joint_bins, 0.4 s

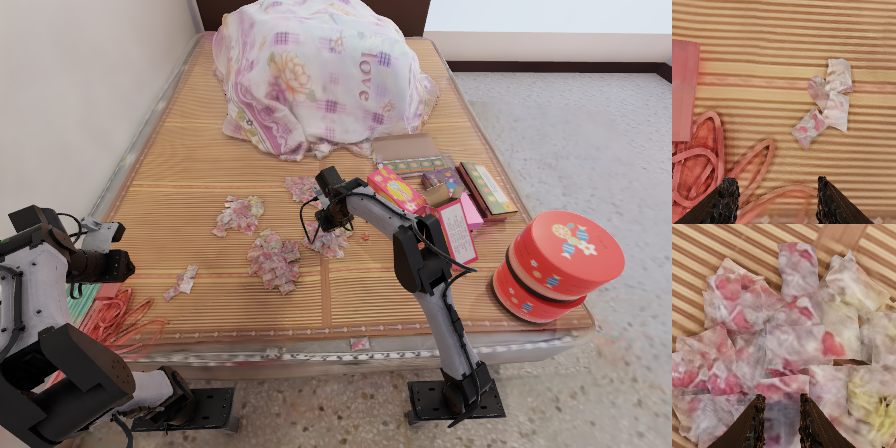R joints 31 138 121 -50 0 3, 481 -24 55, 33 19 -93, 47 -88 -1, 19. L joints 37 77 70 -62 14 33, 259 458 182, 42 1 -91, 3 -100 0, 39. Camera -102 -9 801, 62 -4 -78, -3 -100 2

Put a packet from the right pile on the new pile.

128 127 127 129 128 128 45 128 128 128 128 128 128 106
